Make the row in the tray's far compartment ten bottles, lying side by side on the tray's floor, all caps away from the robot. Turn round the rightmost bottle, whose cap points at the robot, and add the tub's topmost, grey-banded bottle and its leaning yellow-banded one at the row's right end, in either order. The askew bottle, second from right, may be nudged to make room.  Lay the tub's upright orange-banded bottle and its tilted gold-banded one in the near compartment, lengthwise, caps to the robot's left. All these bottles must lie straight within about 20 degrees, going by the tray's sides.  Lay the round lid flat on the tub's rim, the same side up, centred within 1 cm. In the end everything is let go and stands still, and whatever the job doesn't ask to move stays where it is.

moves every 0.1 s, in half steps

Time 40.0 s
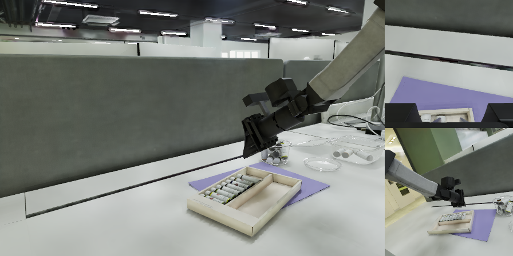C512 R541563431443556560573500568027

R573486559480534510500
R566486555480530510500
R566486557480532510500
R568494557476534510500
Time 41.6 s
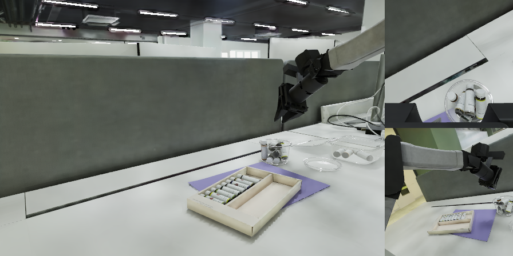C512 R575543464466561572594530518027

R541582511472524500500
R536584515474522500500
R538582513476522499500
R536574509480518497500
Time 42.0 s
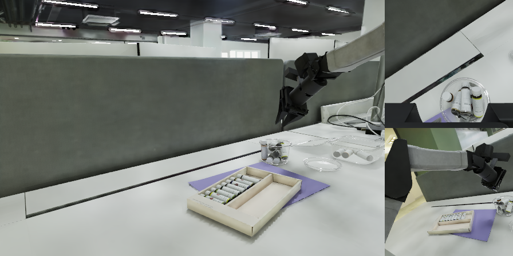C512 R577547466469565570594533511027

R533574508482518499500
R529574508482516499500
R526578511484516498500
R526580511484516498500
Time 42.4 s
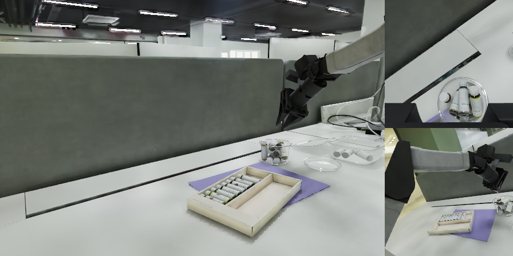C512 R577548467470566569594534508027

R527576508484514498500
R526566507486514497500
R526560507488512496500
R526556507488512496500
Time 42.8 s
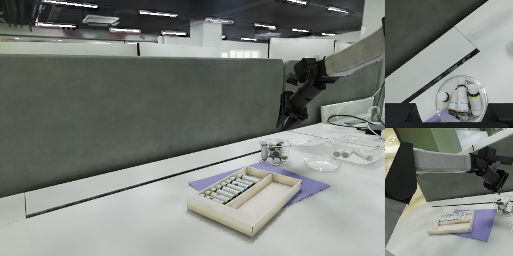C512 R578550467471567569594535506027

R526556507490510496500
R526556507490510496500
R523554504490510496500
R518542501490506497500
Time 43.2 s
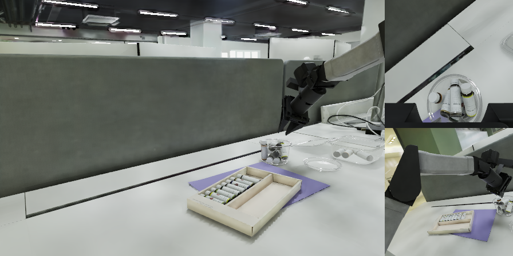C512 R580556468475570567594533501027

R508522499495504498500
hold
R495486504
R494486502
